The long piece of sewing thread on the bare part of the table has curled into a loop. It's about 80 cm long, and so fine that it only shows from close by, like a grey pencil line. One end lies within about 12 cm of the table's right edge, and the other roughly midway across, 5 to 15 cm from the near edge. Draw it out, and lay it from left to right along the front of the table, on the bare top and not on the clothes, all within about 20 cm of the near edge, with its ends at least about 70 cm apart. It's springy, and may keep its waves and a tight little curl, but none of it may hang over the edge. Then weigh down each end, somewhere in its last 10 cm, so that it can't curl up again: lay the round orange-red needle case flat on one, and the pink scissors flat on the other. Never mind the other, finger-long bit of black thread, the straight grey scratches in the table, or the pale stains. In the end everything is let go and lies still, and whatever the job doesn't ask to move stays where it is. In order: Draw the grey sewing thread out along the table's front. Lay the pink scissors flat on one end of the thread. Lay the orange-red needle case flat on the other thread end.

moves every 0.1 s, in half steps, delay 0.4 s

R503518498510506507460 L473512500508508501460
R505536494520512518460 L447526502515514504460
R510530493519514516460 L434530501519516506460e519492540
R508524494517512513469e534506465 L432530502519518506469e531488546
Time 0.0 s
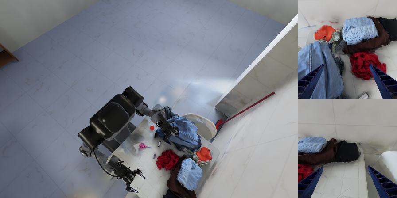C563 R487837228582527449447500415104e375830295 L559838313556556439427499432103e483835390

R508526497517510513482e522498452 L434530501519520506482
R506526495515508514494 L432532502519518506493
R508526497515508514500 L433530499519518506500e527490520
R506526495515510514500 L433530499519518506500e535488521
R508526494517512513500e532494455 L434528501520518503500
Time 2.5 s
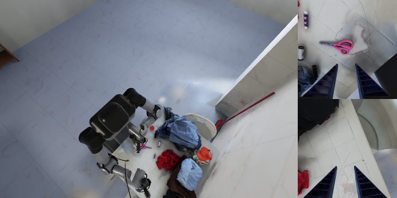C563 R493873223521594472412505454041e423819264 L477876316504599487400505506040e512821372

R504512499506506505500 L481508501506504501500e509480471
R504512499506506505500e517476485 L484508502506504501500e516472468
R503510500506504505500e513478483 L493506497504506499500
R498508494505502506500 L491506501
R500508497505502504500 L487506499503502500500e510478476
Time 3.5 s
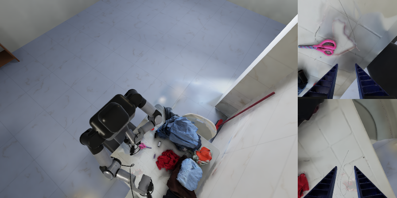C563 R494879222508598482408500462041e433809258 L466881317499600499401500516040e513814357

hold
hold
hold
R500516500 L492518503
R500534500 L484534509
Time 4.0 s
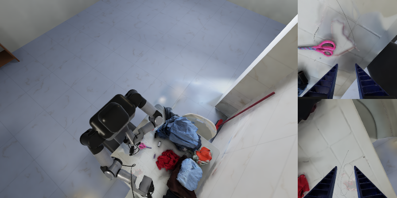C563 R494880222506598484407500463041e435808258 L465882317500600499402500518040e514811355

R497542500 L478540514e493500490
R496538501 L481536511503498500500e495494486
R496528501 L489528505
R497522500 L489522505
R499514498 L491514504
R499512498 L492512503
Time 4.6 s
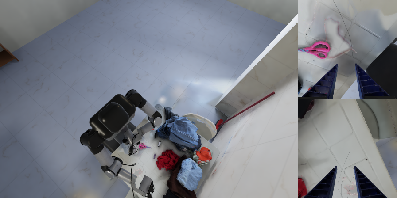C563 R495886222507598484407501463041e435808259 L462888318499600500401499517040e513812354

R499512498 L492512503e501494492
R497512500 L492514506e500492490
R497512500 L497512502
R499512498 L494512502
R499512498e500494493 L494510502
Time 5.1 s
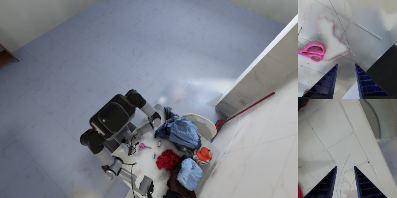C563 R495890222507598484407501463041e437808260 L460892319500600500401500516040e511813353

R500506500e499494491 L495506504
R494500495
R496500495
R498500497
R496500498
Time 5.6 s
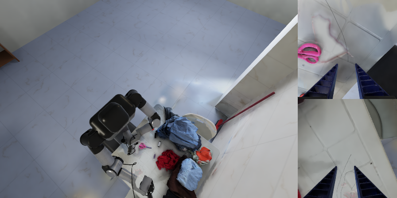C563 R495893222507599485407501463041e437807260 L459895320500600500401500517040e511813352

hold
hold
hold
hold
R497516500500500500470 L498514501500498500470
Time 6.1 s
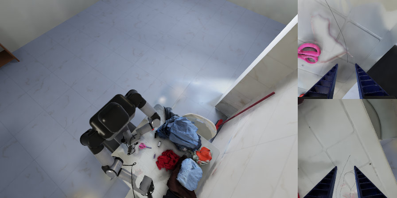C563 R495893222507598484407500463041e437807260 L459895320500600500401500517040e511813352

R497526502497500500470 L498524504500498500470
R496528505497498500482 L500526507500500500483
R500522507 L499520506
R501518504 L499516506
R501514504 L500510503
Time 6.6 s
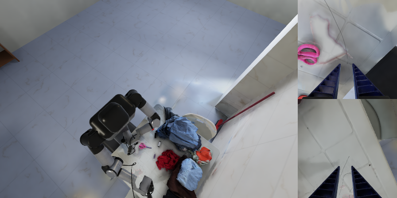C563 R494895221507598483407500463021e437807260 L458897320500600500401500516021e510813353

R501510502 L500510500
R503510500 L500512500
R502508503 L501510502
R502506503 L501506502
R504506502 L500504500
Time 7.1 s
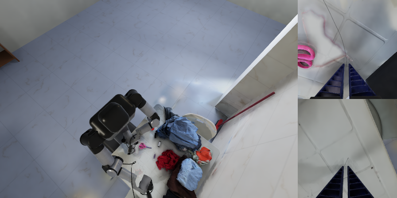C563 R493900222507598483407500463011e437808261 L458901321500600500401500516011e509815354

R504506502 L500506500
R502508503 L500506500
R501508504
R499508506
R496506505
